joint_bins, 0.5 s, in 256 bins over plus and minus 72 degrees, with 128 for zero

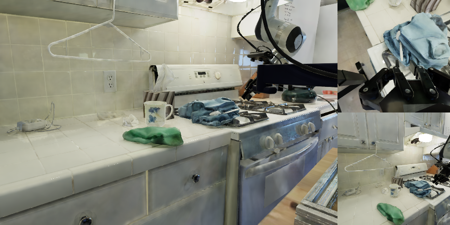R joints -5 20 -40 -126 60 115 39, 452 -251 114, 36 54 -76, 83 -56 -1, 33. Camera -28 669 249, 71 -67 -20, -69 -73 0

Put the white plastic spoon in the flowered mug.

130 136 134 127 140 134 123 79
